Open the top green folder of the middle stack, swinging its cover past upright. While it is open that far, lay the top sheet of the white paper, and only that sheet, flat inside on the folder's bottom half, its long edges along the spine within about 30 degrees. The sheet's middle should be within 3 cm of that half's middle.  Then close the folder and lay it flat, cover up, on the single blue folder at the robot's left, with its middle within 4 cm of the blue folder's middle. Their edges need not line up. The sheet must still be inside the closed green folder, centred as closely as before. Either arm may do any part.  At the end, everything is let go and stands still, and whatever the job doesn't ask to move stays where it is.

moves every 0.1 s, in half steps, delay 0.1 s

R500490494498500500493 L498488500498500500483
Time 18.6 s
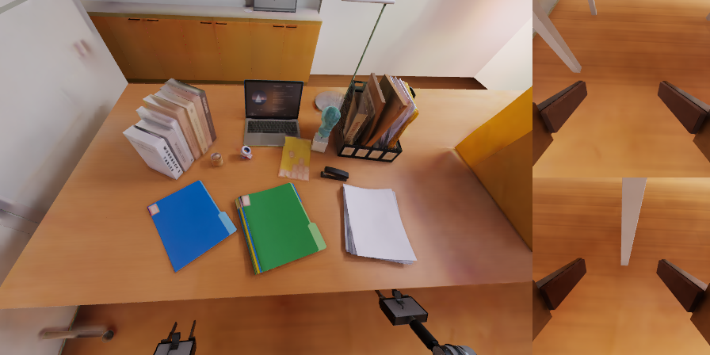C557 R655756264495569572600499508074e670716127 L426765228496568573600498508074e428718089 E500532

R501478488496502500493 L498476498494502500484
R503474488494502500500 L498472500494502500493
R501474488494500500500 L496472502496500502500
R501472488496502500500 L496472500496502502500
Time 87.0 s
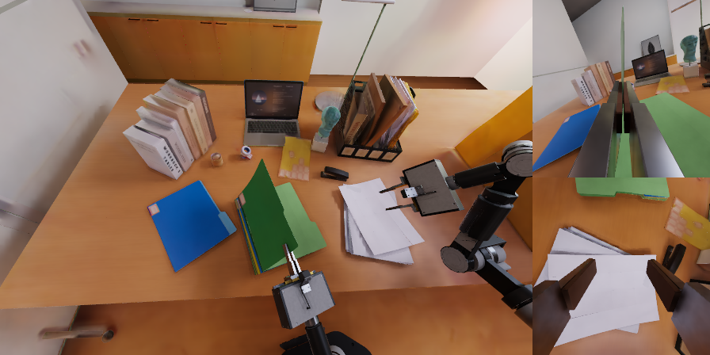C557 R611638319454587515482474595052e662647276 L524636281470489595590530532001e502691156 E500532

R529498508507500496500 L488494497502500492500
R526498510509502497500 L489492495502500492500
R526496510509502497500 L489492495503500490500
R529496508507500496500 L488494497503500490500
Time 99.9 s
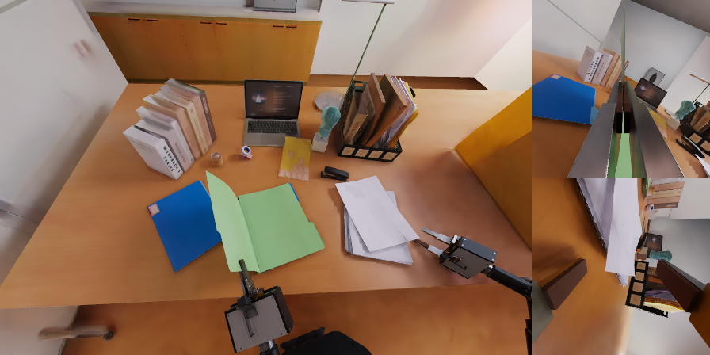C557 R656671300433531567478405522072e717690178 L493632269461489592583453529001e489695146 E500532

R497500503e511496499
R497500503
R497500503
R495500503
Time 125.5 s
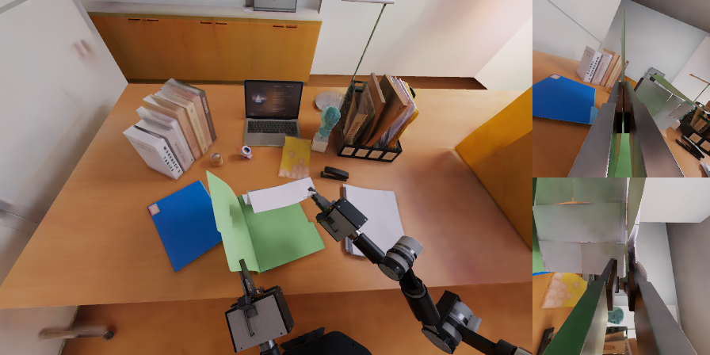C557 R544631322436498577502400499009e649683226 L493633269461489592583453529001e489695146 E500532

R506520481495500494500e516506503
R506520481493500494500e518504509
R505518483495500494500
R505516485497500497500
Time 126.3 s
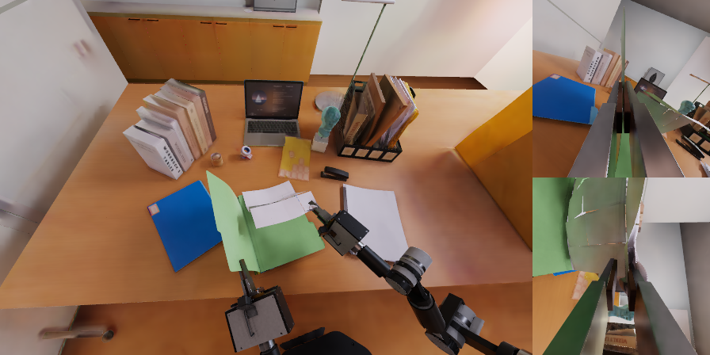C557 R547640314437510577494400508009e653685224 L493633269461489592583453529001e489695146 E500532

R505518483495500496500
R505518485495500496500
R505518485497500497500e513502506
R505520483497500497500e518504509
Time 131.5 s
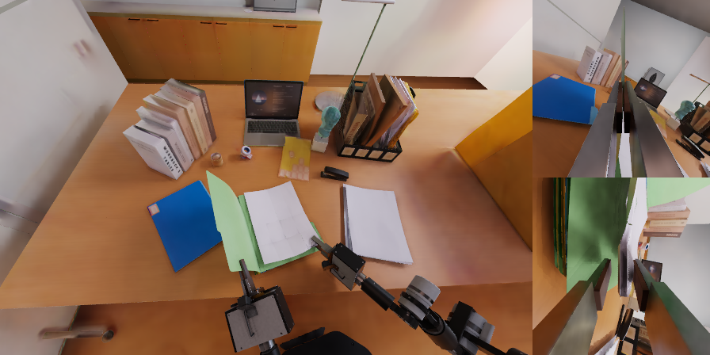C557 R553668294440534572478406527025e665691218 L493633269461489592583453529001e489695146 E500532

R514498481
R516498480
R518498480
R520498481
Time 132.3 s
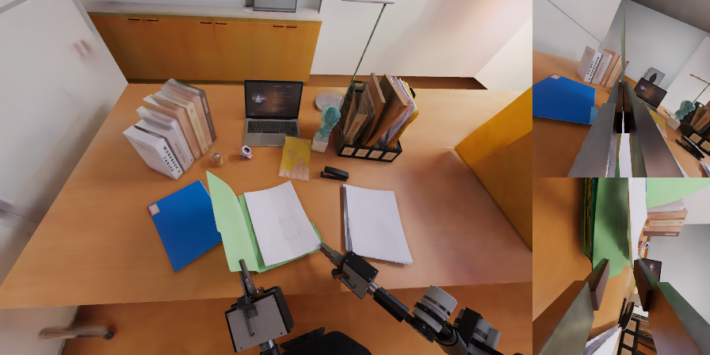C557 R561667289440534573479406526025e671693214 L493633269461489592583453529001e489695146 E500532

R526492512501500502500
R524490511
R523490513504502501500
R523490513e516502494
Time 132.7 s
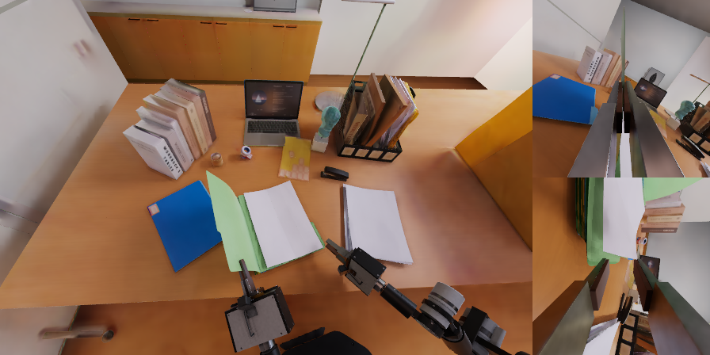C557 R566665291440531574480405524025e675693216 L493633269461489592583453529001e489695146 E500532

R523492513
R523492515501500502500
R522490517
R523492515501502502500
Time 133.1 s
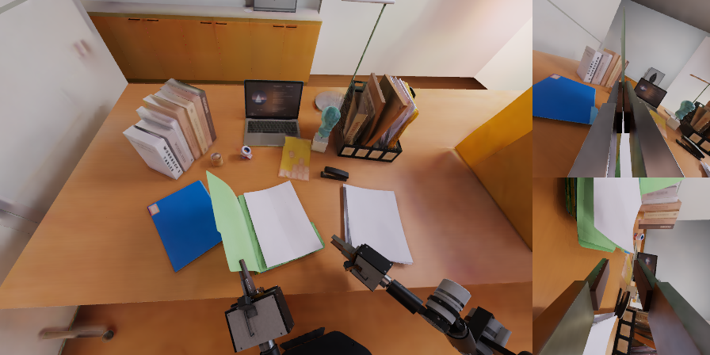C557 R570663294440530574481405524025e678693216 L493633269461489592583453529001e489695146 E500532

R523490515e513502498
R523492515502500501500
R522490517
R521492514502502501500
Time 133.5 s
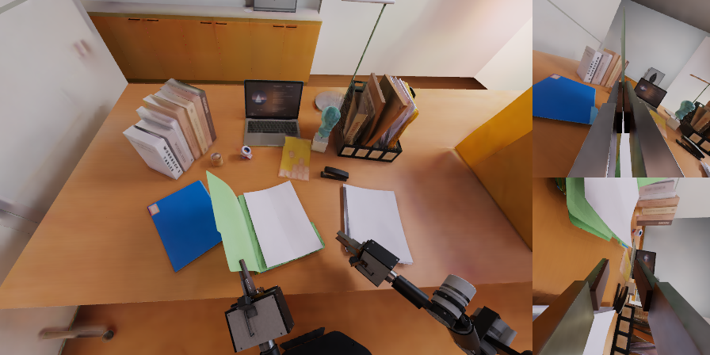C557 R575662297440529575483404523025e681693217 L493633269461489592583453529001e489695146 E500532

R519492514e512500495
R517492511501500502500
R516492511
R514496510502502501500
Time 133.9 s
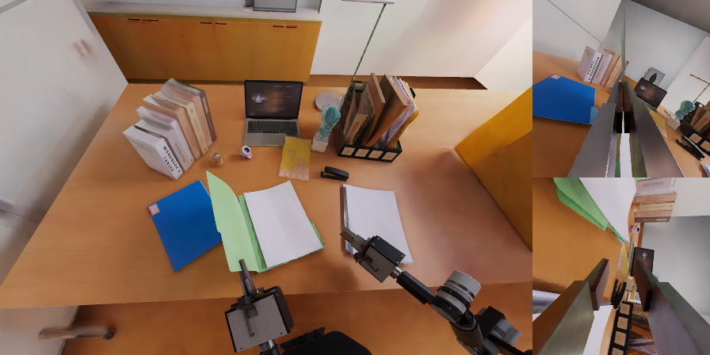C557 R579660300440527575484404522025e684693218 L493633269461489592583453529001e489695146 E500532

R512494508
R510494507
R510494507
R510496507502500501500e501502488
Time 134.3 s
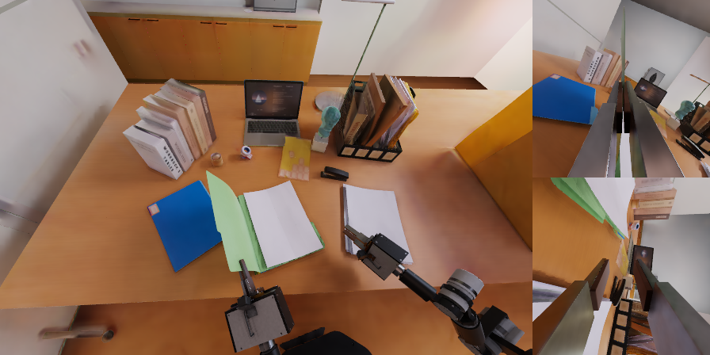C557 R582659302441526576484404521025e686693218 L493633269461489592583453529001e489695146 E500532

R508496507e500504485
R507498504
R505496504
R505496504
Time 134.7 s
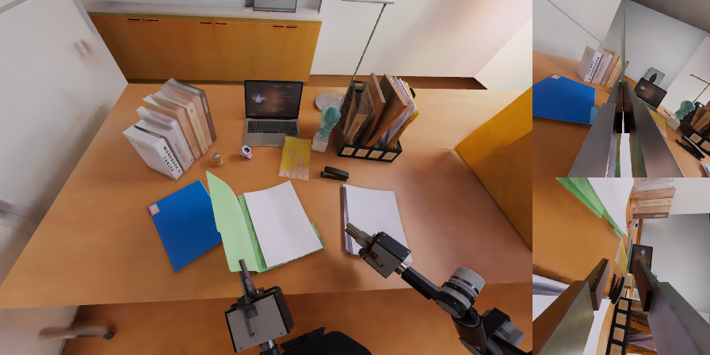C557 R583658303441526576485403521025e686693217 L493633269461489592583453529001e489695146 E500532

R505496504
R505498504e500502487
R505498504502500501500e496504484
R503498503
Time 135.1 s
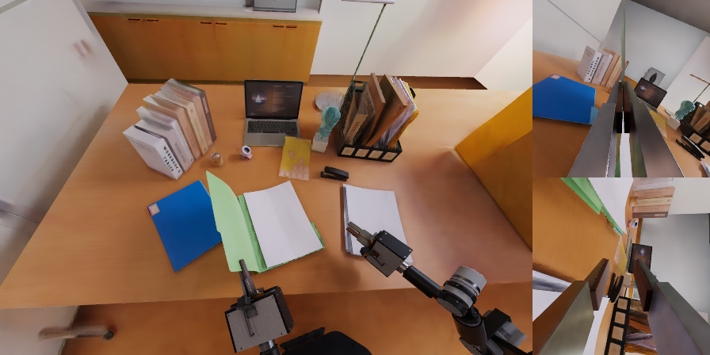C557 R584658304441525577485403520025e686694217 L493633269461489592583453529001e489695146 E500532

R503498503
R503498503
R504498501
R506498502
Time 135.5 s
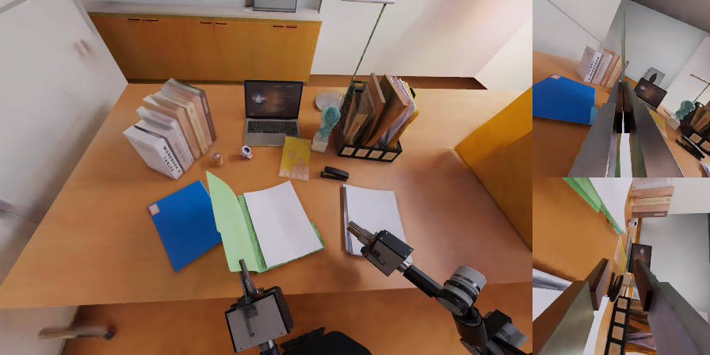C557 R585658304441525577485403520025e686694216 L493633269461489592583453529001e489695146 E500532

R505498504e496502486
R503496503e492502485
R502498501501500502500
R503498503
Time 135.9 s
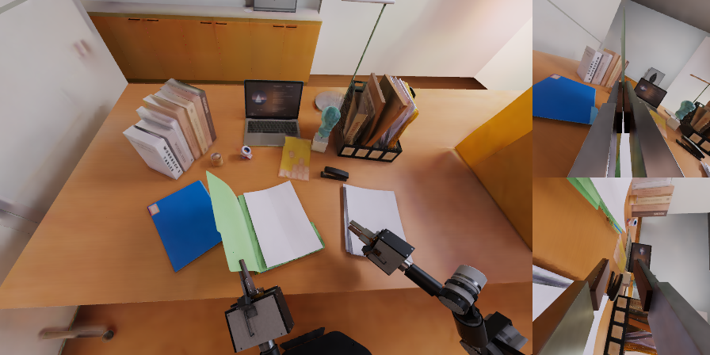C557 R586657305441524577486403519025e686694215 L493633269461489592583453529001e489695146 E500532

R503500503
hold
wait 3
L509496505497500510500
L520492510495502517500
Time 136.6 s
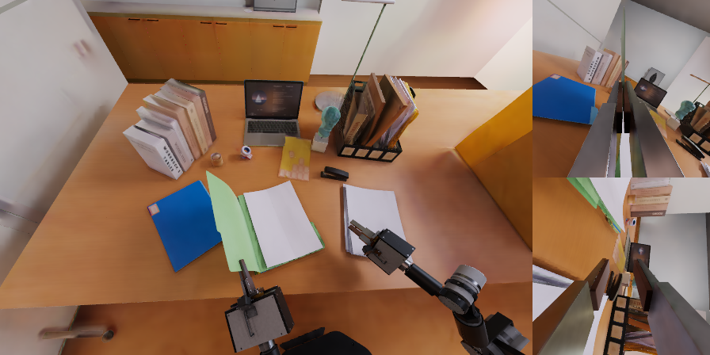C557 R586657305440524577486403519025e687694215 L493632270462489592584456530001e489695147 E500532

L525490514494502519500
L520492510494502515500
L521494508494502513500
L524496509495500515500
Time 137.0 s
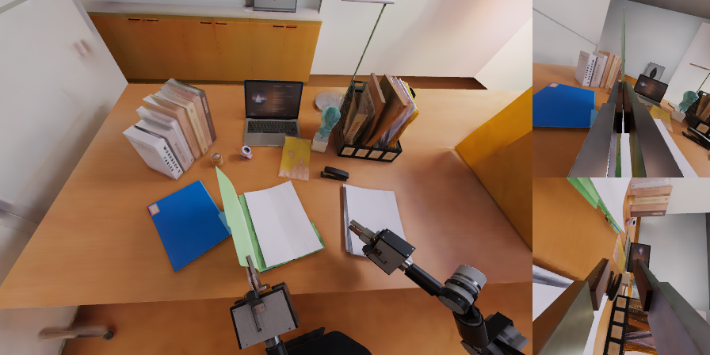C557 R586657305440524577486403519025e687694215 L498631272464489593590468530001e489695150 E500532

L526496510495500517500
L524496509495500517500
L524498509495500517500
L526498510493500517500
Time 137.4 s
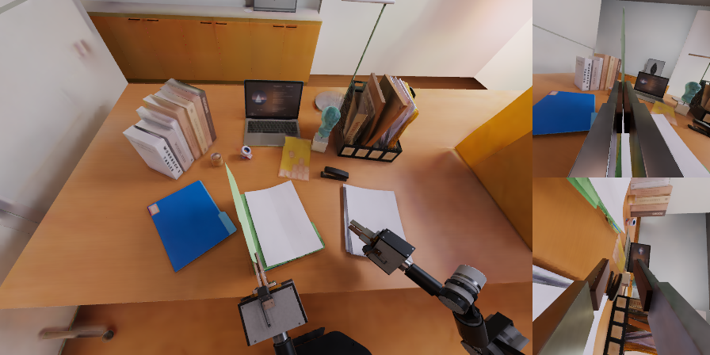C557 R586657305440524577486403519025e687694215 L504631274466488593593481532001e491694153 E500532

L526498510493500517500
L524498509495500515500
L524502509495500515500e516496503
L526504510493500517500e518496501
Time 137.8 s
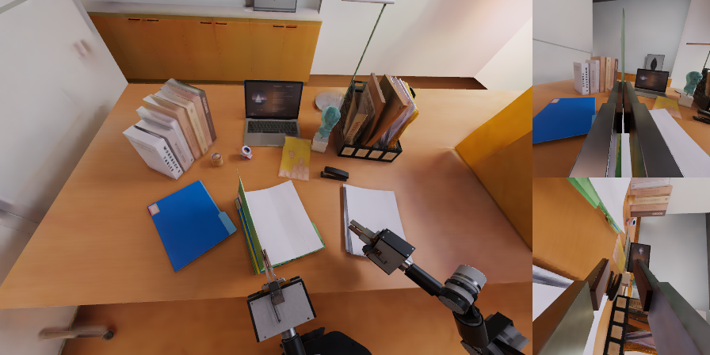C557 R586657305440524577486403519025e687694215 L509630276467487594595494532001e492693155 E500532

L527504508493500517500
L525502507495500517500
L524506509495500517500
L524508509493500517500
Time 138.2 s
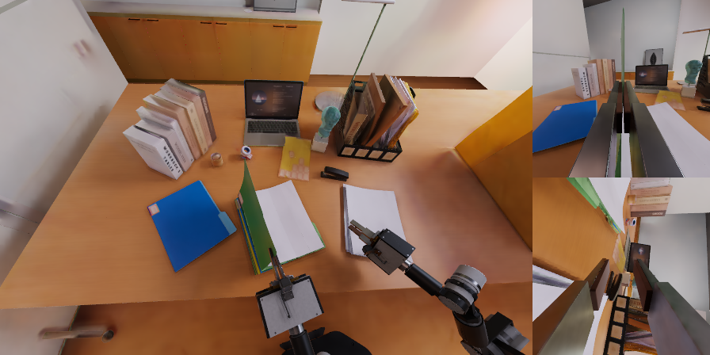C557 R586657305440524577486403519025e687694215 L515632278469488594594508532001e495692157 E500532

L524508509493500517500
L524508509495500515500
L525510507495500517500e514498496
L523510507495500517500e516498494
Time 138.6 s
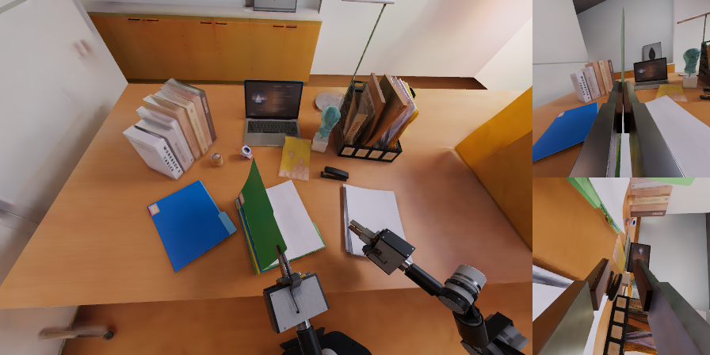C557 R586657305440524577486403519025e687694215 L519633280470488595593520532001e496692158 E500532

L522512509493500517500
L522512509493500517500
L521514508495500517500
L521516508495500517500
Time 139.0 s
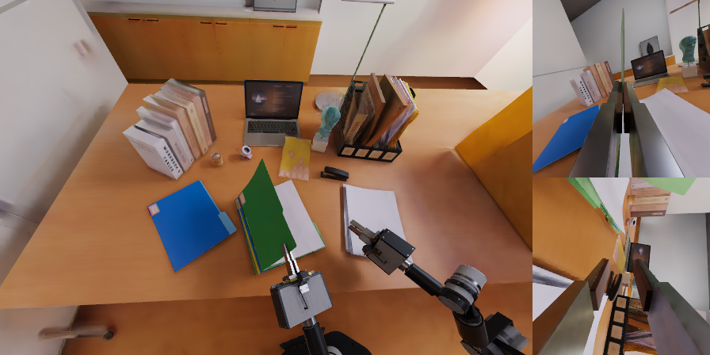C557 R586657305440524577486403519025e687694215 L525637282472489595589535530001e499691158 E500532

L521516506493500517500e514498494
L521514506493500517500e517498492
L519516508494500515500
L519518508495500517500
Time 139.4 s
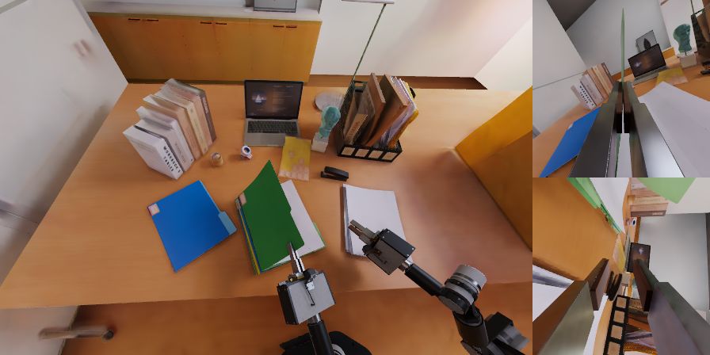C557 R586657305440524577486403519025e687694215 L529640283473490596583547528001e500691158 E500532

L519518506494500519500
L517516505493500517500
L517518507494500515500e513498491
L517520507495500517500e512500489
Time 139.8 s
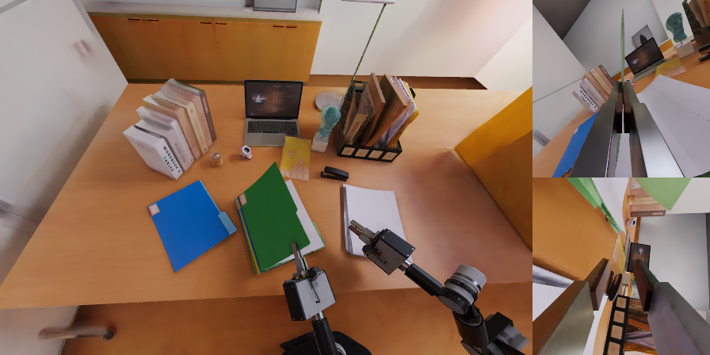C557 R586657305440524577486403519025e687694215 L533644285475491596576559526001e501691159 E500532

L515522505495500517500
L513520504494500515500
L513520504493500517500
L513522504495500517500
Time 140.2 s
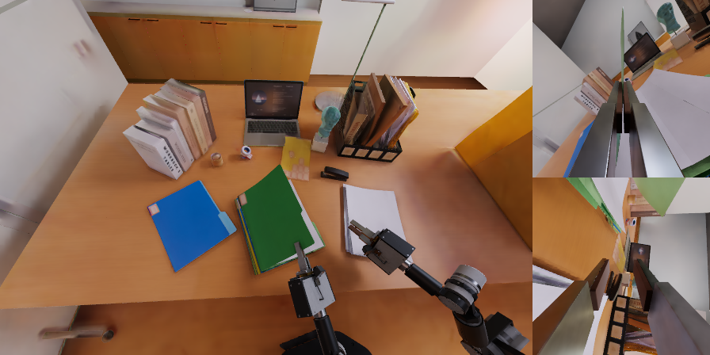C557 R586657305440524577486403519025e687694215 L536648285475492597569568523001e502691158 E500532

L513524506495500517500
L511522505493500517500e509500490
L512522503493500517500e512500489
L510526503493500517500
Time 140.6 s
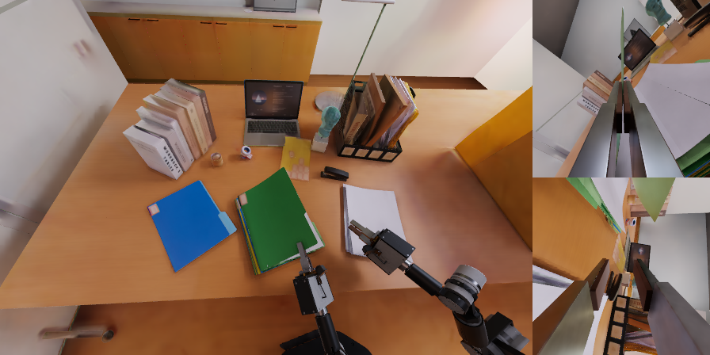C557 R586657305440524577486403519025e687694215 L539654286476494597558579519001e502691157 E500532

L510526503494500519500
L510522503495500515500
L509520497496500513500
L511520491494500515500e510502480
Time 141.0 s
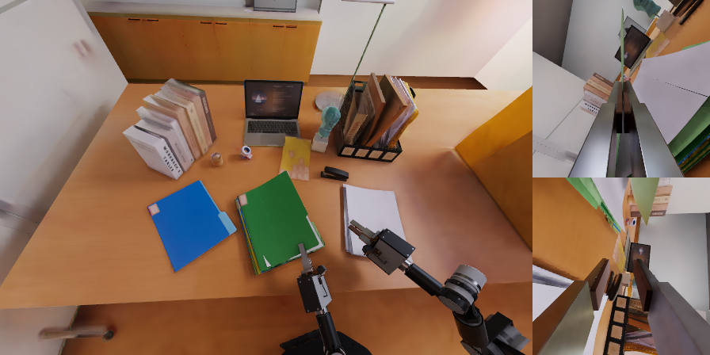C557 R586657305440524577486403519025e687694215 L541659287477495597548586516001e503691156 E500532

L512522489494500515500e513502477
L507516492497500510500
L506506485
L509502478
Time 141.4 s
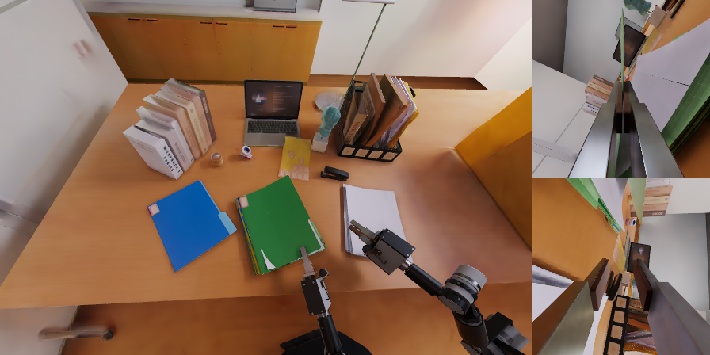C557 R586657305440524577486403519025e687694215 L543662284478495597542590514001e504691153 E500532

L510502474
L508502481e517500472
L507502483498500501500e519500470
L506502481
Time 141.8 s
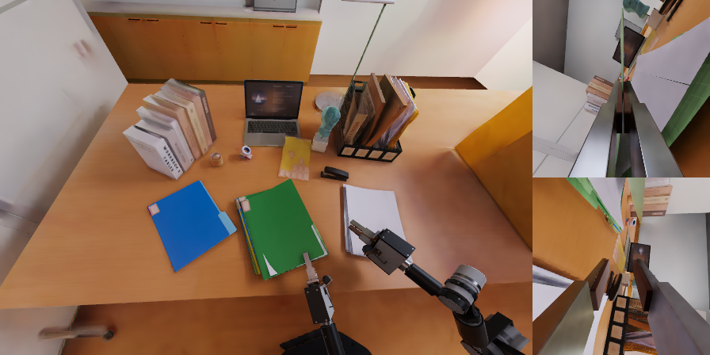C557 R586657305440524577486403519025e687694215 L544662280478496597541590513001e506692149 E500532

L506500481
L506500481
L506502487
L505502489499500502500e515498477
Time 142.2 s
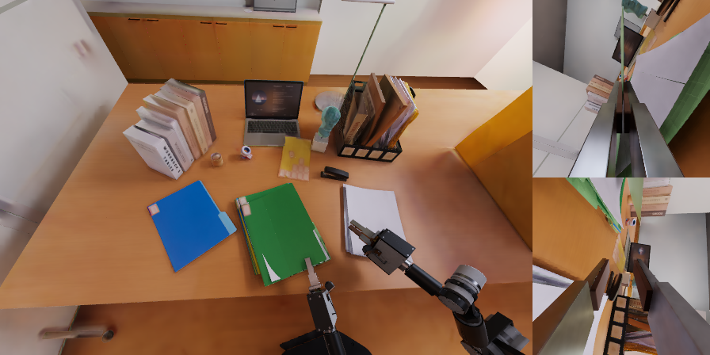C557 R586657305440524577486403519025e687694215 L545662276478496597541590513001e507692146 E500532

L506502487e517498472
L504504487
L503502488499500502500
L503502490
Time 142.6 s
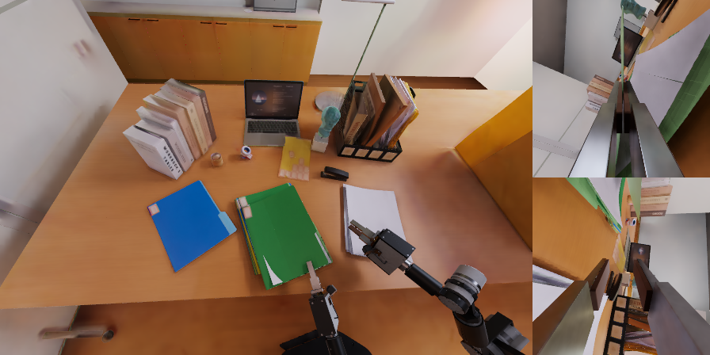C557 R586657305440524577486403519025e687694215 L547663274478496597540591513001e509692141 E500532

L503502490
L504502493e512496481
L504500495e514496481
L501504496499500504500
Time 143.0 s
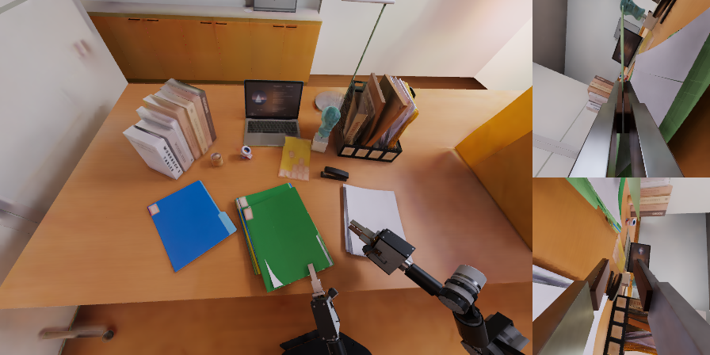C557 R586657305440524577486403519025e687694215 L547663272478496597540591513001e510692139 E500532

L501506498
L501506498499500504500
L502504499
L502504499499500504500e510496488
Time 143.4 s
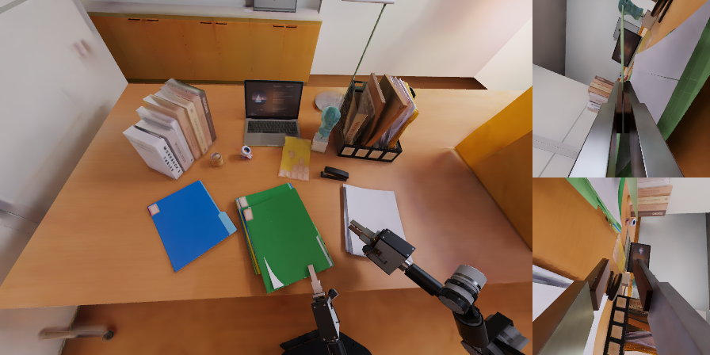C557 R586657305440524577486403519025e687694215 L548664272478496597537592512001e511691138 E500532

L501504498e510496488
L501506498497500503500
L502504499
L501504498499500502500
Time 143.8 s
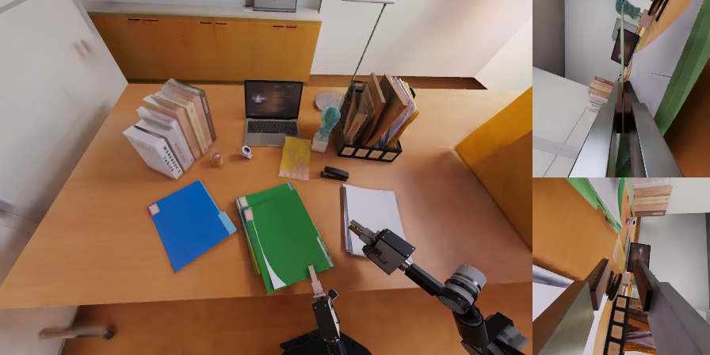C557 R586657305440524577486403519025e687694215 L548665271478497598535593511001e512691137 E500532

L501504498499500504500
L502504499
L502504501499500504500
L500504500
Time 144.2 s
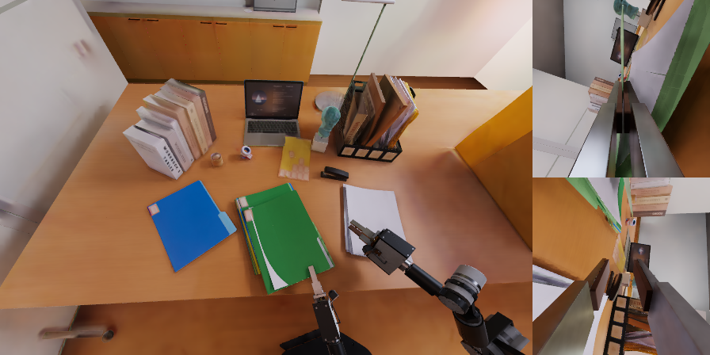C557 R586657305440524577486403519025e687694215 L548666271478497598532594510001e512691136 E500532

L501504498
hold
hold
hold
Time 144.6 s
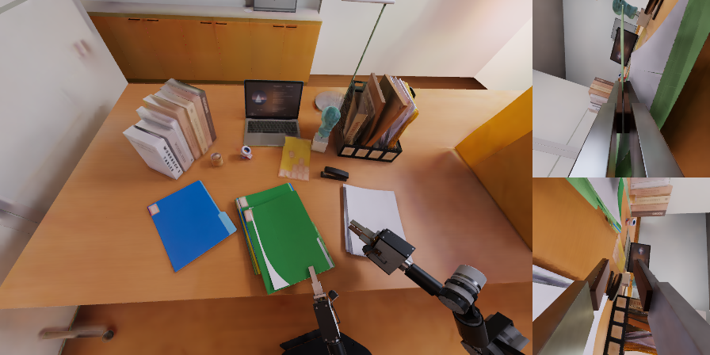C557 R586657305440524577486403519025e687694215 L548666271478497598532594510001e512691136 E500532

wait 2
L500500500499500502518
L500500500499500502518
L500500500500500500508
hold
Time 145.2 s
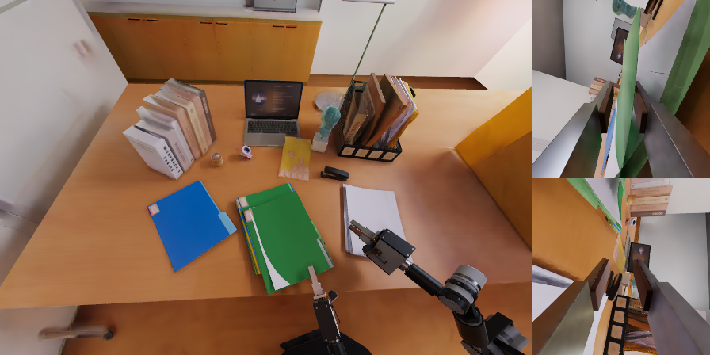C557 R586657305440524577486403519025e687694215 L548667271478497598532594510018e512691136 E500532

hold
hold
L503500488
L505500476
L505500475
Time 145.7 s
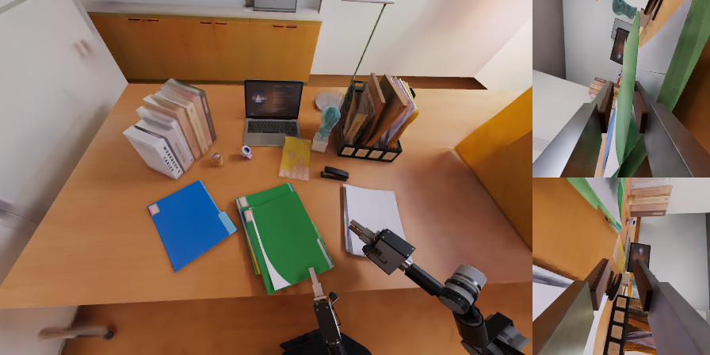C557 R586657305441524577486403519025e687694215 L549667268478497598531594510018e512691134 E500532

L505500474
L506500473e512496468
L505502474e514494467
L496510480496496507505
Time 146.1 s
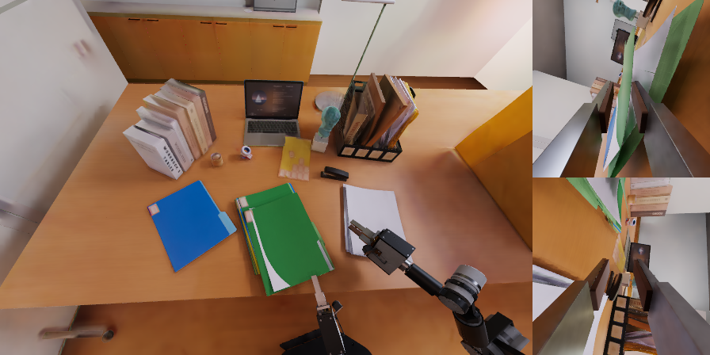C557 R586657305441524577486403519025e687694215 L550667263478497598531595510018e513691129 E500532

L489514486494494513505
L489514488494494513500
L492510491497496510500
L493510494497496510500
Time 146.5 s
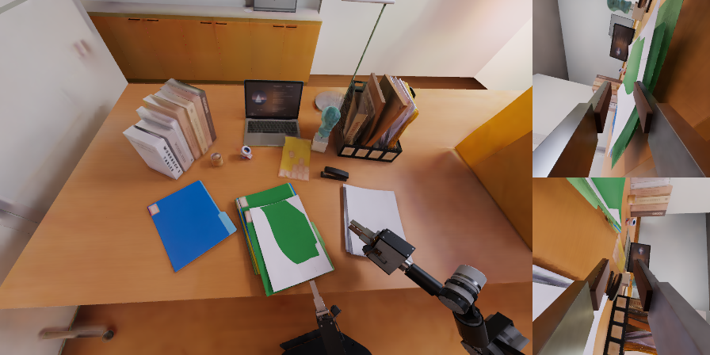C557 R586657305441524577486403519025e687694215 L548669260475498597522597507023e514690126 E500532

L491510495495496511500e511494484
L491510495495496509500e511494484
L491510495498496508500
L493508496498498508500
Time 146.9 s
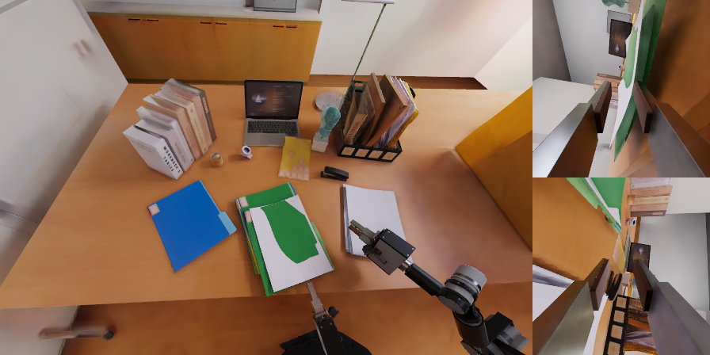C557 R586657305441524577486403519025e687694215 L546672259472499596515599505023e515690124 E500532

L493508496498498508500
L494506498498498506500
L496506499496498505500
L497506497
